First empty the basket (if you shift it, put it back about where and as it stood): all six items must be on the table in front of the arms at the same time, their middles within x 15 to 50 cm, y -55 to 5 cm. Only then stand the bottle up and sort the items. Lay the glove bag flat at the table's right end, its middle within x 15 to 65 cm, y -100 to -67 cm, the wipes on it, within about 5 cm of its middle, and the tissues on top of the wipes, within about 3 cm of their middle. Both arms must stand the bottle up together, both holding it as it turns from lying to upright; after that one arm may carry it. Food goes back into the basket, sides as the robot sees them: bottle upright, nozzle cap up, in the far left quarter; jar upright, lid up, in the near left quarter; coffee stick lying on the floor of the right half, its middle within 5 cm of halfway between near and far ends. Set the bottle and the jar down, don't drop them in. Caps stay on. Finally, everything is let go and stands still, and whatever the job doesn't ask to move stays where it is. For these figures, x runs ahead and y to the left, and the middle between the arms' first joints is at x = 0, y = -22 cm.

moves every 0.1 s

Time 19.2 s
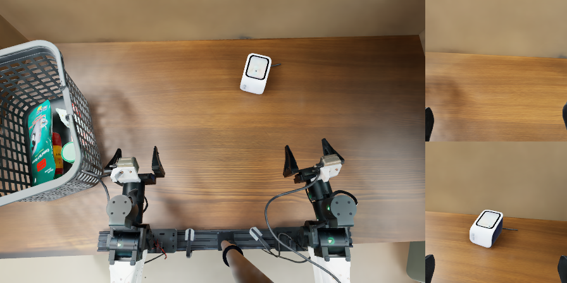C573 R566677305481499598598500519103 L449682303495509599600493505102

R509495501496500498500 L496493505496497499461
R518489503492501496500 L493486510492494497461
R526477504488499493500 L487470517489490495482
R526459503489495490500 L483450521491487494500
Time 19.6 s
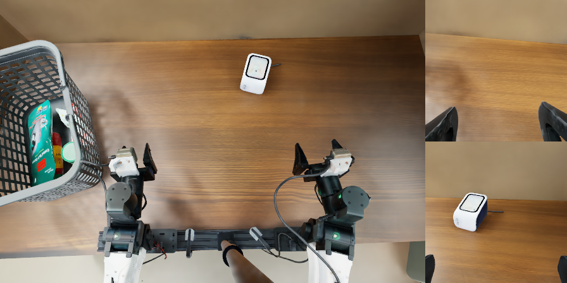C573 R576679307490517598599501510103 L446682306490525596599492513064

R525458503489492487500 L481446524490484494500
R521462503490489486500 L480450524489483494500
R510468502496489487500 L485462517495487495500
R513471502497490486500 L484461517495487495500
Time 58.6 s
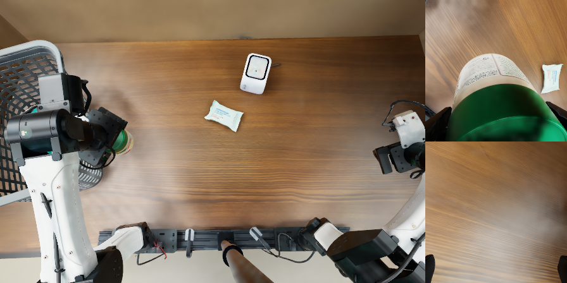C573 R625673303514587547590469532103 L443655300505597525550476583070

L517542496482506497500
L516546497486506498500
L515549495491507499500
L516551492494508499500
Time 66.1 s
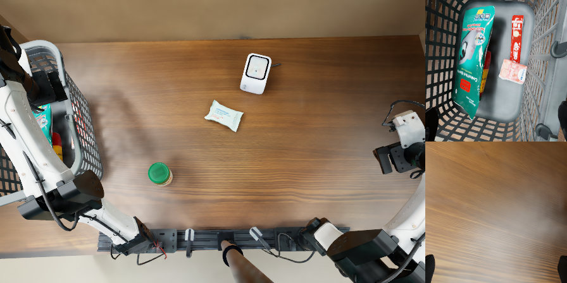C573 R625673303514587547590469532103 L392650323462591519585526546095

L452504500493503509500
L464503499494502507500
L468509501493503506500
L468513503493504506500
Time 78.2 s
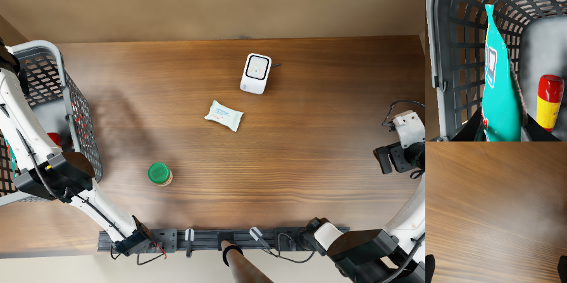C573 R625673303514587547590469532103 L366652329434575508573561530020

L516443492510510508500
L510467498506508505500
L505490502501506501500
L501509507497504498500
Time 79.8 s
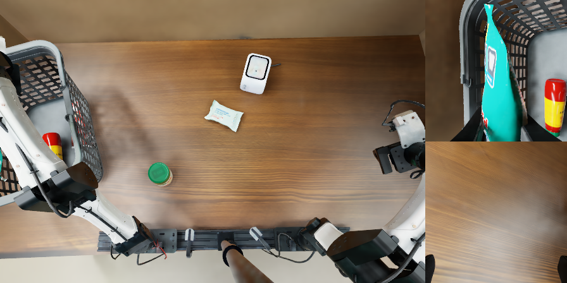C573 R625673303514587547590469532103 L370641328432570519573563526020

L534448480502518506500
L542442475501522507500
L543449475499525506500
L542463478496526504500
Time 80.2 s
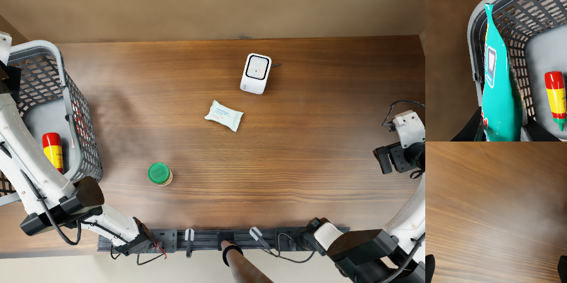C573 R625673303514587547590469532103 L381627322434568533574567510020

L540476482494527502500
L540482485493527502500
L541484485494528501500
L542485484495528500500
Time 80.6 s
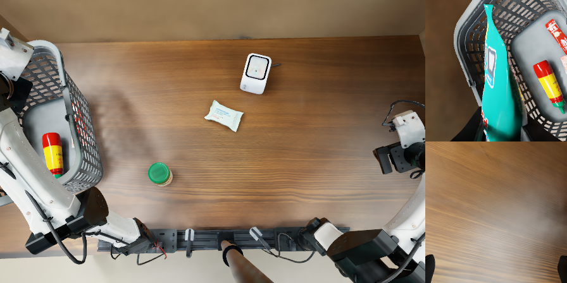C573 R625673303514587547590469532103 L393624318445572542573566484020

L542487484496528500500
L543488485497528500500
L544489484500529501500
L544492484502529501500
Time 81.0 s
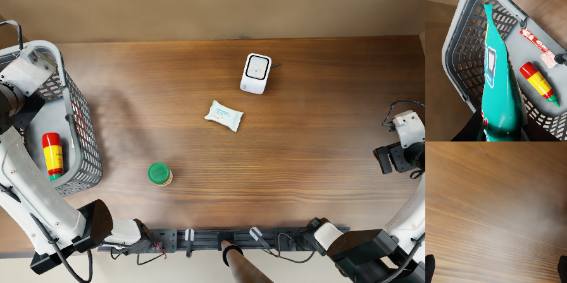C573 R625673303514587547590469532103 L405623313458575551567564461020

L544492485504529502500
L545492486504530502500
L545493487504530502500
L544494488505530502500
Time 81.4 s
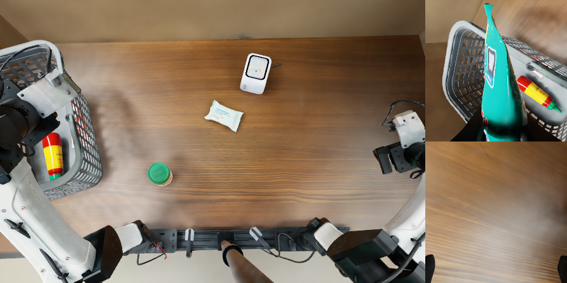C573 R625673303514587547590469532103 L417622308473573562553565446020

L545494488505530502500
L546494487505530502500
L546494487505530502500
L546495486505530501500
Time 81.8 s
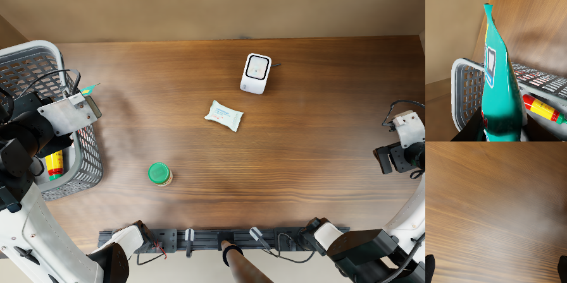C573 R625673303514587547590469532103 L427622305488571570537568437020

L546496485504530501500
L547497484504530501500
L547497484505530501500
L547498483505530501500
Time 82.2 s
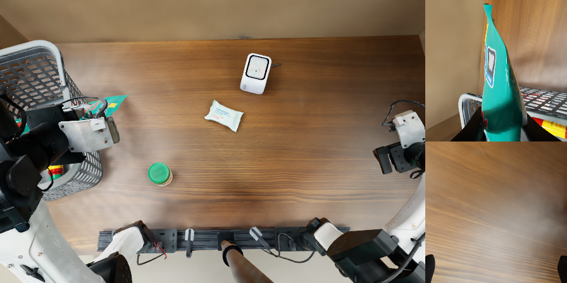C573 R625673303514587547590469532103 L441622300510569572514571430020

L549499483505530501500
L549500484504530500500
L550503484504529500500
L550505485503528500500
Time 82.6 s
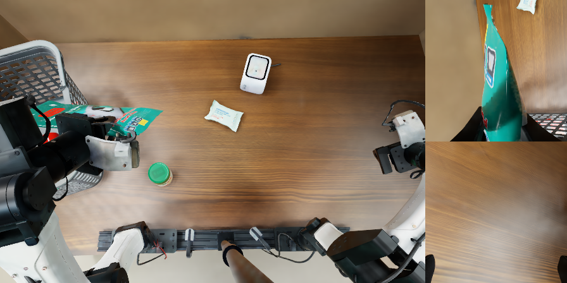C573 R625673303514587547590469532103 L456624296531568567490572431020

L535502488503519499500
L532503490503517499500
L536506491503518499500
L533506490502516499500
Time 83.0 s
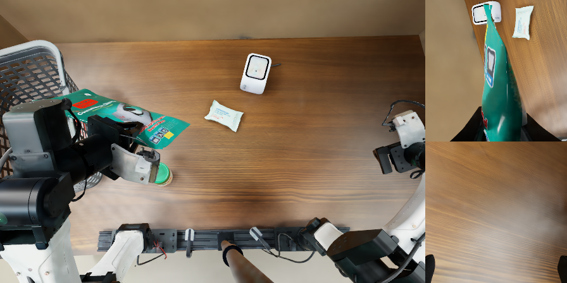C573 R625673303514587547590469532103 L468626294544567560475573437020

L532508491502514499500
L534511493502513499500
L535515492501513499500
L533518494499511499500
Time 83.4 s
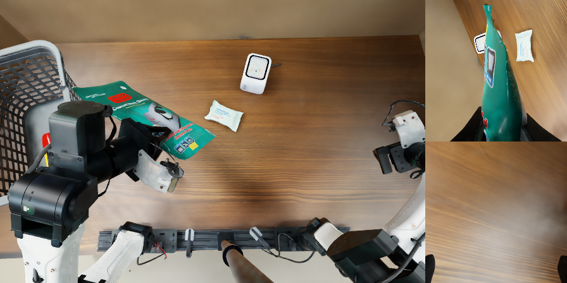C573 R625673303514587547590469532103 L481631293555565552463575446020

L532520496499509499500
L533521498500509498500
L521514497499505499500
L520515498499503499500
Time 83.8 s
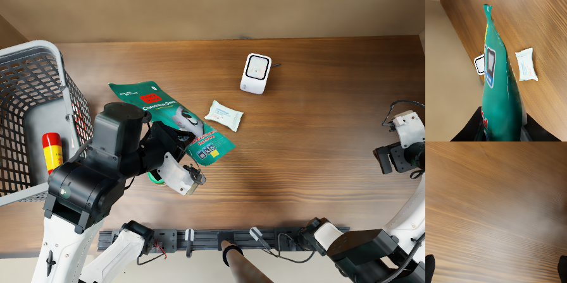C573 R625673303514587547590469532103 L491638293561565546456576451020

L524517501500504498500
L529525501498505499500
L519518500498502499500
L521518502498502499500
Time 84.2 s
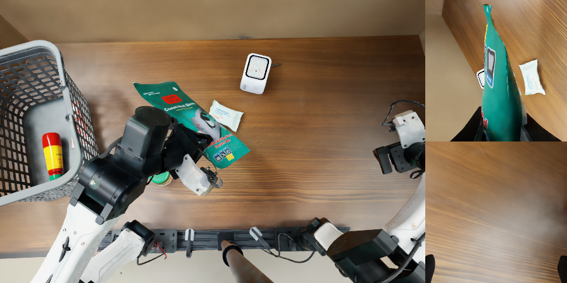C573 R625673303514587547590469532103 L500644294565563542454577456020

L525520504498503499500
L530527504497505499500
L520522503497503500500
L521521502497503500500
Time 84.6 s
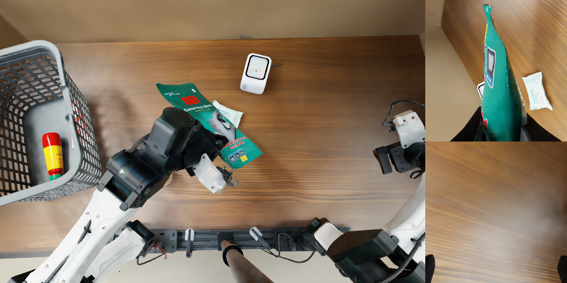C573 R625673303514587547590469532103 L509652296568563538451577459020

L525520503499504499500
L531526504498506499500
L521522502497504500500
L522521502497504500500
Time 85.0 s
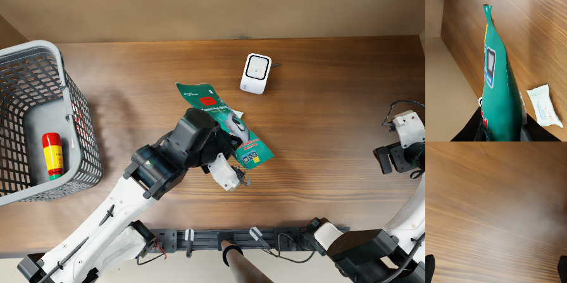C573 R625673303514587547590469532103 L518659298570563533449577462020

L526520502499505499500
L532526502499507499500
L522523500497505500500
L522522500497506500500
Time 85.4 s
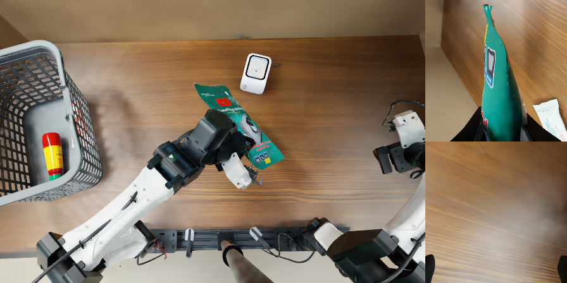C573 R625673303514587547590469532103 L527666299572562530447578465020

L527520501499507499500
L533525501499509499500
L523522498497507500500
L523521498498507500500
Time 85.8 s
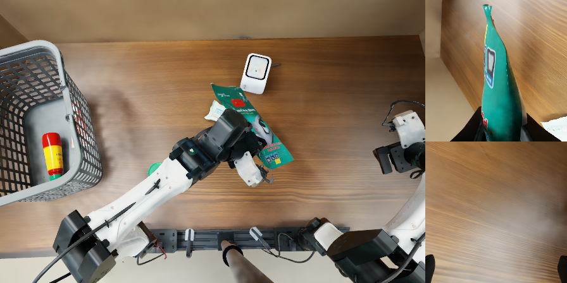C573 R625673303514587547590469532103 L536674301574562525445578469020

L528520499499508499500
L534525500499510499500
L525519499498508500500
L526513500499508498500
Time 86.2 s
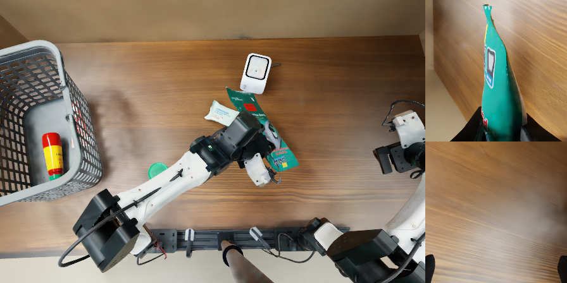C573 R625673303514587547590469532103 L543684302574564519442576471020

L532508503501509496500
L539512504501510496500
L530507502500508496500
L530506502501508496500
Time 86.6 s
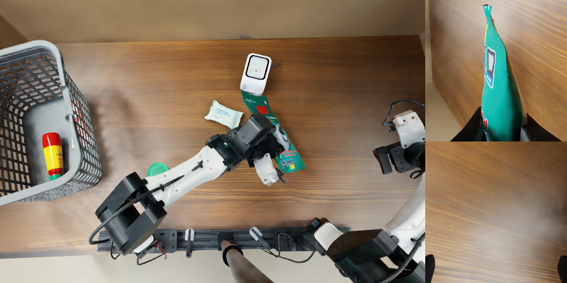C573 R625673303514587547590469532103 L552692303576564514440576475020

L534504505501509495500
L540510506501510495500
L530508503500508496500
L530509502500508497500
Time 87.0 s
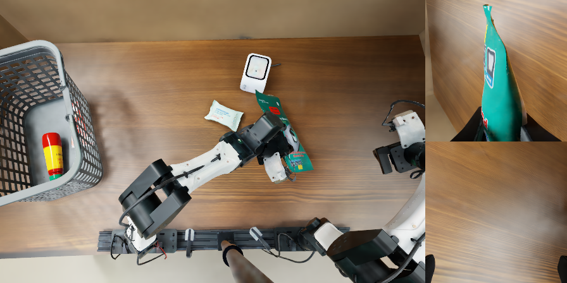C573 R625673303514587547590469532103 L560699305577563509439577479020

L534507503501509496500
L537509505502509495500
L525506501501507496500
L518506500500506497500
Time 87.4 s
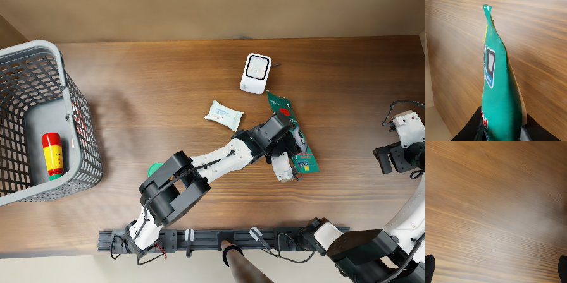C573 R625673303514587547590469532103 L568706306577563504438577484020

L516504501500505496500
L517505502501504495500
L513504500500504497500
L510504499499503497500
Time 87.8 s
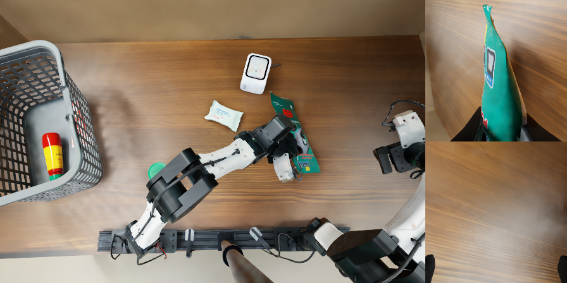C573 R625673303514587547590469532103 L571710306578562503439578486020

L509501500499503497500
L508501500500502497500
L507503500499502497500
L506504499499502498500
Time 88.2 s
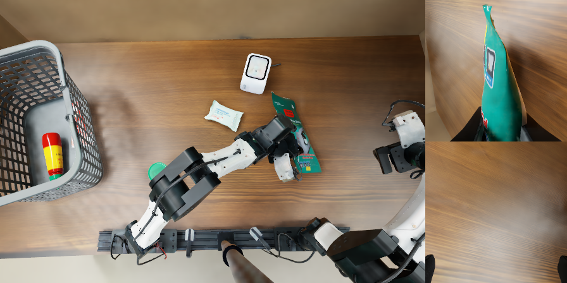C573 R625673303514587547590469532103 L572711307579561503440579487020

L504507498
L504508498
L504505498
L503504497
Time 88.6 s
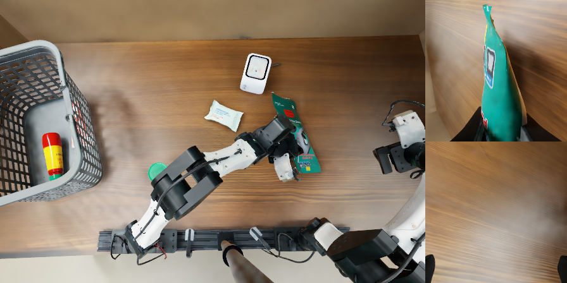C573 R625673303514587547590469532103 L572713307579561503440579488020

L503503497
L503503497
L503503497498502499500
L503503497498502499500
L502503497497501499500
